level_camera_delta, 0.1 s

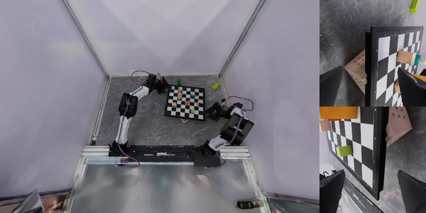R 334 877 420, -66 51 55, 56 82 -10, 79. L 47 889 667, 77 49 40, 57 -82 -8, 79. Camera 982, -2 87 49, 100 3 0

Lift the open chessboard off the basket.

R497507500499497500499 L505495503503499500499
